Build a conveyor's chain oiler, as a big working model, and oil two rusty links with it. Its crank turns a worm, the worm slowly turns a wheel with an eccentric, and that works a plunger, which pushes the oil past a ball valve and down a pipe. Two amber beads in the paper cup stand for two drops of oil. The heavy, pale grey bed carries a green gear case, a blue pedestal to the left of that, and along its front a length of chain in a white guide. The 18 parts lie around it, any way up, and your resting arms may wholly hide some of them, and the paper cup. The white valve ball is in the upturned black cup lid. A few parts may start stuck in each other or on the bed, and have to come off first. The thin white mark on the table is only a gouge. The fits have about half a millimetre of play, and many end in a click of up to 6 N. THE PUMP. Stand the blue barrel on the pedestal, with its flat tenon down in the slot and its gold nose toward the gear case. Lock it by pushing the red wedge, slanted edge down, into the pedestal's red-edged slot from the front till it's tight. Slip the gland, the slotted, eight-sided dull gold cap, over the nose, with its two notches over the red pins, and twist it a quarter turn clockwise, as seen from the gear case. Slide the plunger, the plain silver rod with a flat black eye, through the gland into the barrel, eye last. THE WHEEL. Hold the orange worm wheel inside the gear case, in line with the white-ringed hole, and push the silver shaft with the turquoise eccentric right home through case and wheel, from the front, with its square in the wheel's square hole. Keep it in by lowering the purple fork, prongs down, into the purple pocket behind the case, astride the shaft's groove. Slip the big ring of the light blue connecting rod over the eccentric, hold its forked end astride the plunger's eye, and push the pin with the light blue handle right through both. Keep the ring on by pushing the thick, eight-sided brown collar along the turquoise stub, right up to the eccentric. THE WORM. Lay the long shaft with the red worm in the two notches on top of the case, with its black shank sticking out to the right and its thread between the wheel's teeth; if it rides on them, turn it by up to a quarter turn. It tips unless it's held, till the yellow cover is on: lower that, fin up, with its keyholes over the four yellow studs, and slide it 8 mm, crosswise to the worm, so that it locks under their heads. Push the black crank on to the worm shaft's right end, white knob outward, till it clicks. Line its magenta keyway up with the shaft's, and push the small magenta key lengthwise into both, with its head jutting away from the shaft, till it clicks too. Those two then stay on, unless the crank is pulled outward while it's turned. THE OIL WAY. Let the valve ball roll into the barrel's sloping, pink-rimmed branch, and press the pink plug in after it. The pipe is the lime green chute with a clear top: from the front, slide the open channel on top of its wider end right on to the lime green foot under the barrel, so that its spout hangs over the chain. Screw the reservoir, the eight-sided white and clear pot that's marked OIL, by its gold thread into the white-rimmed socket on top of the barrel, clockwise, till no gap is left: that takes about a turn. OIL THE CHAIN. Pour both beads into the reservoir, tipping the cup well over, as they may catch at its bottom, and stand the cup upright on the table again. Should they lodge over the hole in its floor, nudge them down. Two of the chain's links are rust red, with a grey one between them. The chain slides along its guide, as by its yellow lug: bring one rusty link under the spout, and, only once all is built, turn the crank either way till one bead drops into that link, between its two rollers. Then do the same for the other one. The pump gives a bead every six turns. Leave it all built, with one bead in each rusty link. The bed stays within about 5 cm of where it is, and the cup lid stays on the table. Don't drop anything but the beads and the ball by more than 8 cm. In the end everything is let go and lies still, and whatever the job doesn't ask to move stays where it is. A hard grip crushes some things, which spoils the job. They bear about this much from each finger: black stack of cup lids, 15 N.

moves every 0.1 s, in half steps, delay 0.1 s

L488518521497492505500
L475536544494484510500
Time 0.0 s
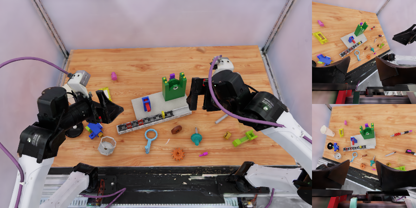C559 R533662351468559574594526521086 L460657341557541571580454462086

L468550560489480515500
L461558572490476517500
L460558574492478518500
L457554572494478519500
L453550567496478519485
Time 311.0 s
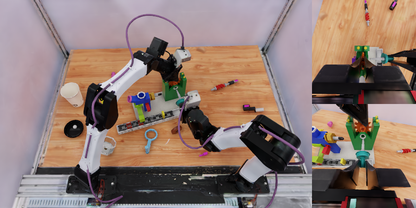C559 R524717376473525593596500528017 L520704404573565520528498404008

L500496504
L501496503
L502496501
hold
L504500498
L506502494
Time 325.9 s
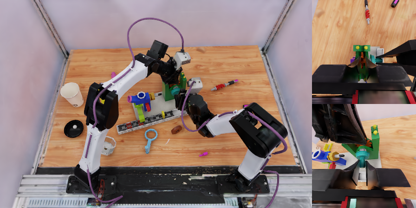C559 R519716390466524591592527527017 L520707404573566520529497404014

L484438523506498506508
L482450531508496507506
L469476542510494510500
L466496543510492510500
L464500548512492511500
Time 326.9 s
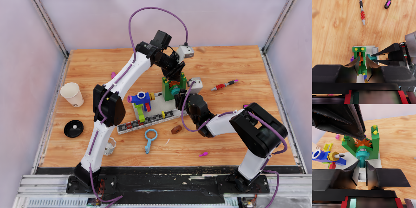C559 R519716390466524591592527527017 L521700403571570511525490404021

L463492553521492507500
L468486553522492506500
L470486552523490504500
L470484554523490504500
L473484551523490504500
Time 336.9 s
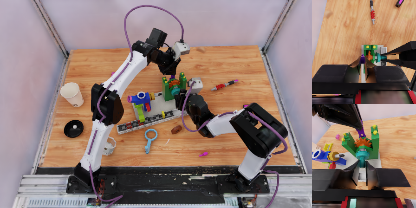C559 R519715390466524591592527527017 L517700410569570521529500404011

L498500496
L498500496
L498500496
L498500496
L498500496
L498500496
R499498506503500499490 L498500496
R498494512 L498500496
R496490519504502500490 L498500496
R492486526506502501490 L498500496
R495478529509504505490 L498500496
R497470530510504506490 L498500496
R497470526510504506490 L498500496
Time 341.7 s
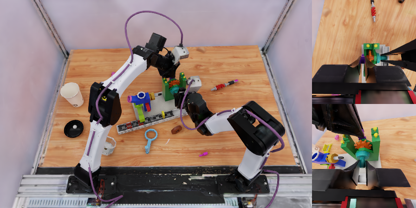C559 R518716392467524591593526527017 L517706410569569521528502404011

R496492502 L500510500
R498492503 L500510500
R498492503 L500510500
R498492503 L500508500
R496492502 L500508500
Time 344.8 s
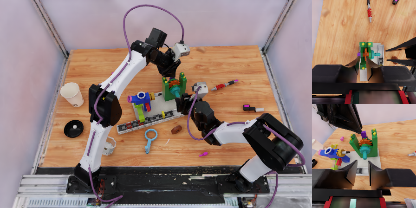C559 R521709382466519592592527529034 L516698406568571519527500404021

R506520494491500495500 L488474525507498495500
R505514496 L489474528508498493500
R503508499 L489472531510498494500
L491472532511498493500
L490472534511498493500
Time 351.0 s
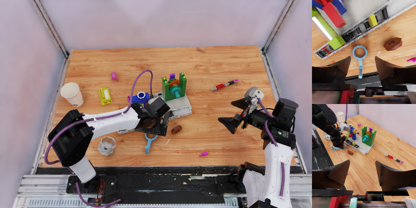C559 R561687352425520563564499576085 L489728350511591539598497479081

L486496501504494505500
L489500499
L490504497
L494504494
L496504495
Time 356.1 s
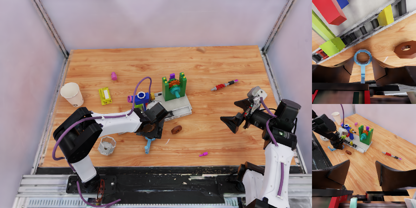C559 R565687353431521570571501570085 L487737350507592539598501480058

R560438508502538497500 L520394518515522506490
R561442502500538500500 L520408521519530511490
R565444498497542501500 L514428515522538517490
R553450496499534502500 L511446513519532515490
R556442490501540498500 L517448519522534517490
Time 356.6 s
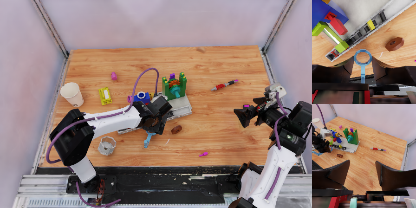C559 R579678354454522586588500547085 L490726353509590543594507466058

R557440484501542498500 L522448526527538517490
R567430478503550499500 L531446531530544519490
R575424473503556499500 L534448533533548523490
R567428467503554499500 L538452538535548524490
R561430461502554501500 L544454541537546523490
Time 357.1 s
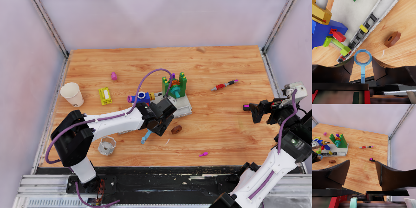C559 R591670351481522596598500520085 L492722355509586550581522446058

R540446470503538499500 L546456540537546523490
R519464483502522501500 L549454539537546523490
R502480492500508500500 L553452541537546523490
R498482496 L555450540540544523490
R497478498 L557450537539544524490
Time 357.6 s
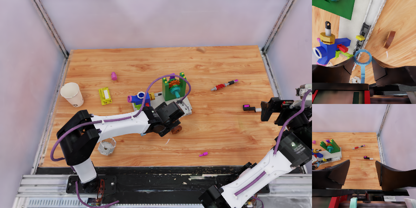C559 R598665347500522598600502500085 L497721358512580559557543430058

R498476499 L558448535541542525490
R498476499503500495500 L559446533541542525490
R497486501 L559444533541540525490
R497496501 L561442530541540525490
L564442529543538526490
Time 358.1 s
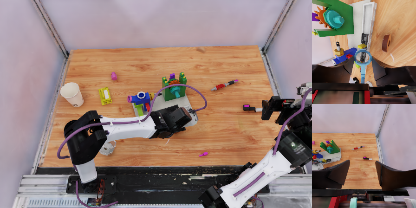C559 R598662346501521598600500499085 L504719361515572567527562427058

L566442526543538526490
L568440527543536526490
L568438527543534526490
L570438526544534527490
L574444535544532527490
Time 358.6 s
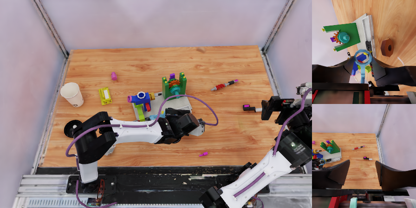C559 R598662347501521598600500499085 L512717364519563575495577436058

L577452543543530529490
L563462559534520517490
L549468564527512506490
L534468563518504496490
L528464560515500490490
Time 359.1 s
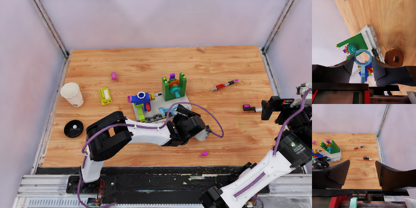C559 R598662347501521598600500499085 L520719370521556580470582451058

L529466551511500488490
L531470538510502487490
L531472531509502489490
L529472530507500488490
L528470527507500488490
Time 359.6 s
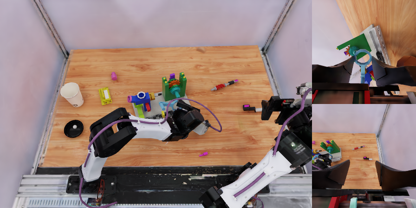C559 R598662347501521598600500499085 L520720377521554582469583454058

L524468527507500488490
L521468528507500488490
L520468525507500488490
L523468520505500487490
L523466516505500487490
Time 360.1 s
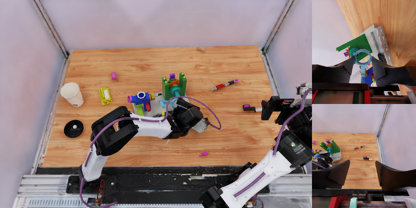C559 R598662347501521598600500499085 L520721380520553582469583454058

L525466512505500487490
L524466511507500488490
L524466511507500488490
L520468509506500490490
L512478507505500491490
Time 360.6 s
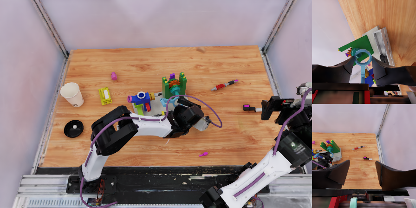C559 R598662347501521598600500499085 L522718381522552583471585455058

L505490503
hold
hold
hold
hold
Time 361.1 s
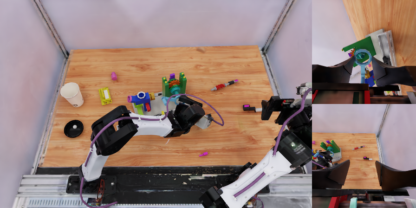C559 R598662347501521598600500499085 L524716382524549584474586456058

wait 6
L491502511513498505490
L487504523526498510490
L487506523526498510490
L482512529530496512490
L482510529532494513490
L482506529533494511490
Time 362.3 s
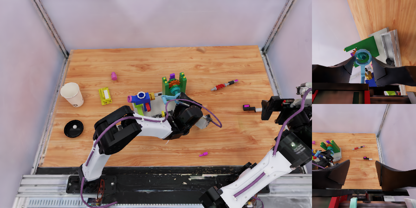C559 R598662347501521598600500499085 L523716384524540588471590467058

L485504522525494509490
L485502519523496508490
L485498519522496506490
L484502521524496507490
L482510520525494509490
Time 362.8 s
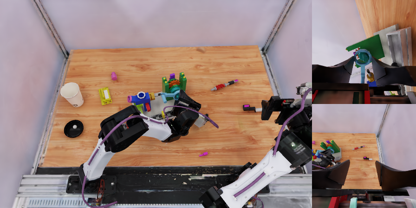C559 R598662347501521598600500499085 L522716388522527594468593481058

L484512516520494509490
L486508508514496508490
L489502503507496504490
L490502501
L490506501
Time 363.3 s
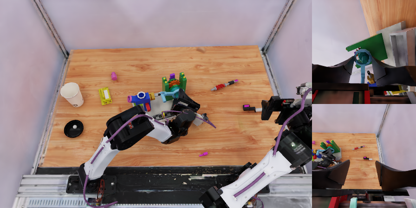C559 R598662347501521598600500499085 L522716391520519596465593489058

L491508500
L491510500
L493512501
L496510500
L497508501
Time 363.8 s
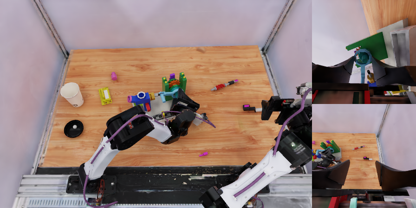C559 R598662347501521598600500499085 L521716391519518597465593489058

L498506499
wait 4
L500502500
L498504503498502499490
L499504502
L499504502
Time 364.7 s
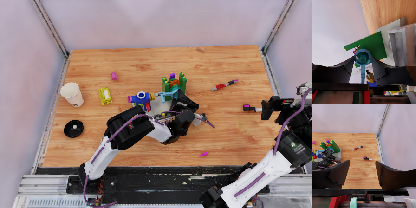C559 R598662347501521598600500499085 L520717391518519597464593489058

hold
L504500500
L504500500
L504500500
L504500500
L504500500
L503498502
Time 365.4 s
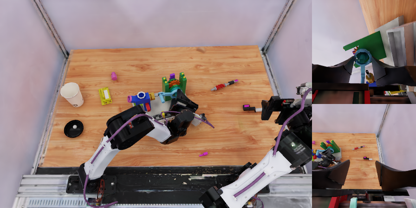C559 R598662347501521598600500499085 L520718391519519596463592489058

L502496504
L502496504
L501496503
L502496501
L502496501
L502496501
L502496501
L502496501
L502496501
L502496501
L502496501
L502496501
L502496501
L502496501
L500496504
L500496509
L499496511
L498494515
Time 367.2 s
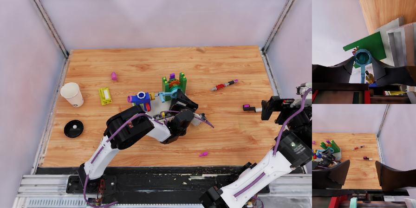C559 R598662347501521598600500499085 L519718392519520596464593488058

L501494514
L500494516
L500494521
L496492523
L495494520
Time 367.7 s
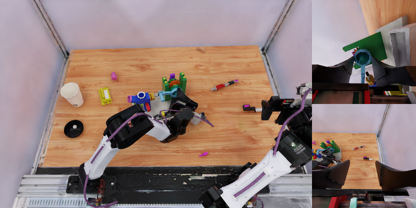C559 R598662347501521598600500499085 L519718393520519596465593488058

L498498512
L502498504
L503500502
L503500502
L503498502
L503498502
L503500502
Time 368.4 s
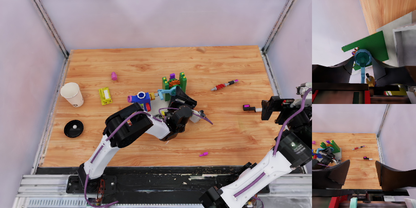C559 R598662347501521598600500499085 L518717395519520596465593488058

hold
hold
hold
hold
hold
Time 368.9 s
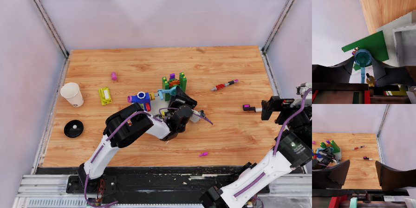C559 R598662347501521598600500499085 L518717395518519596464593488058

L506500501502498497490
L512500500503498490490
L516500500505496487490
L516500500505500487490
L516500500502502488490
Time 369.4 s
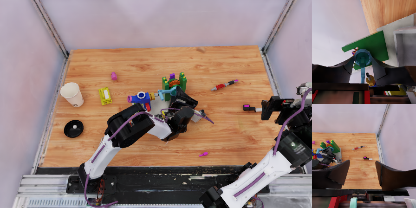C559 R598662347501521598600500499085 L519717395515517597465593489058

L516500500501506489490
L516500500500506491490
L516500500500508491490
L516500500500508491490
L516500500499508493490
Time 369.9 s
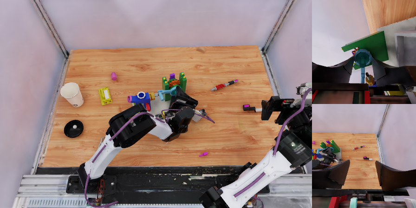C559 R598662347501521598600500499085 L519717395514516598467594489058

L516500500499508493490
L516500500499508493490
L516500500499508493490
L516500500499508493490
L516500500499508493490
L516500500499508493490
L522500498499510490490
L526498499499512490490
L531498499500512488490
L534496496501514487490
L533496498501514487490
L533496498500514488490
L528498500500512488490
L522498501499510490490
L517500503499508490490
L511500504499506490490
L511500504499506490490
L511500504500506491490
L511500504500506491490
L511500504500506491490
L511500504499506493490
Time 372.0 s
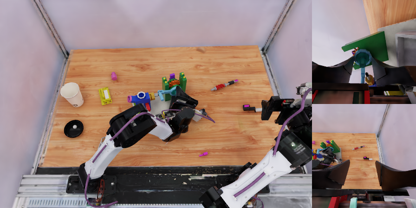C559 R598662347501521598600500499085 L519717395513515598468594490058

L511500504499506493490
L511500504499506493490
L511500504499506493490
L511500504499506493490
L511500504499506493490
L511500504499506493490
L511500504499506493490
L511500504499506493490
L519500504499506493490
L524500502499506493490
L524500502499506493490
L529500502499506493490
L531500502498508492490
L526500503497508494490
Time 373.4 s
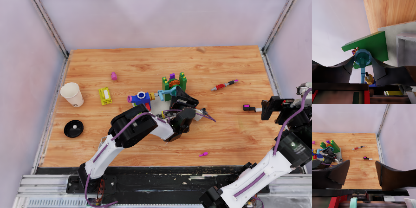C559 R598662347501521598600500499085 L519717395510514598468594490058

L520500502497512494490
L518502501497514494490
L518502501497514494490
L518502501497514494490
L518502501497514494490
L518502501497514494490
L518502501497514494490
L518502501497514494490
L518502501497514494490
L518502501497514494490
L518502501497514494490
L518502501497514494490
L518502501497514494490
L518502501497514494490
L518502501497514494490
L517500498498512495490
L515500497498510495490
L515500497500508496490
L514498496500508496490
L514500496502508492490
L514500496502508488490
L515498497503508486490
L515498497504508484490
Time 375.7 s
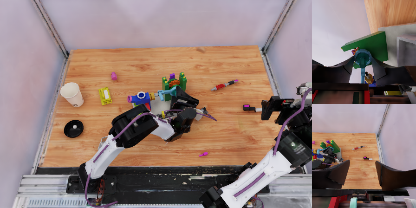C559 R598662347501521598600500499085 L519717395509513599469595490058

L515498497503508483490
L515498497504508481490
L515498497505508480490
L515498497504510477490
L515498497504510477490
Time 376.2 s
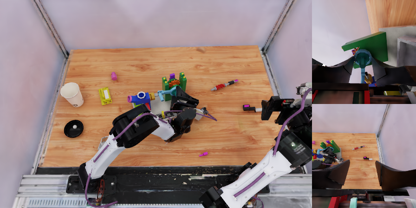C559 R598662347501521598600500499085 L519717395509512599471595491058

L515498497504510477490
L515498497504510477490
L515498497502510476490
L515498497502510476490
L515498497501510478490
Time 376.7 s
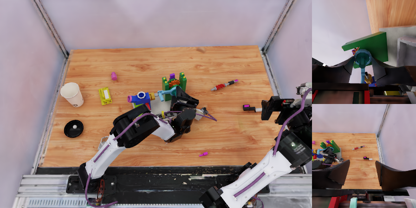C559 R598662347501521598600500499085 L519717395509511599471595492058

L515498497502510476490
L515498497501510478490
L515498497501510478490
L515498497501510478490
L515498497502510476490
L515498497502510476490
L515498497501510478490
L514500499501508482490
L513500501498508487490
L512500502498510487490
L512500502498510487490
L511500504498510487490
L511500504498512487490
L511500504498512487490
L511500504499512486490
L510500506499514486490
L510500506499514486490
L510500506500514484490
L510500506501514482490
L510498506500514479490
L510498506501514478490
L510498506501514478490
L510498506501514478490
L510498506501514478490
L510498506501514478490
L510498506501514478490
L510498506501514478490
L510498506501514478490
L510498506501514478490
L510498506501514478490
L510500506501514478490
L510500506501514478490
L510498506501514478490
L510498506501514478490
L512500502498512487490
L514500499496508495490
L516500500495506502490
L516502500492504509490
L516502500487504523490
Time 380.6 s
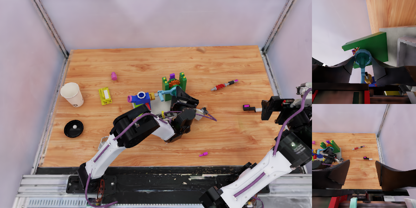C559 R598662347501521598600500499085 L519717395509511599471595492058

L514502499485504535490
L514502499481506546490
L514502499478508554490
L513504498476510558490
L512504500475512560490
